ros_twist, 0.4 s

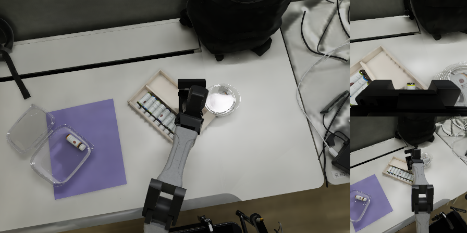R 583 -276 17, 66 -11 -74, -17 -99 -1, 32. Camera 251 -164 1089, 27 -5 -96, -18 -98 0

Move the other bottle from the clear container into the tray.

twist: {linear: {x: 0.010, y: -0.004, z: 0.106}, angular: {x: -0.06, y: -0.09, z: -0.01}}
gripper: {position: 0.032}
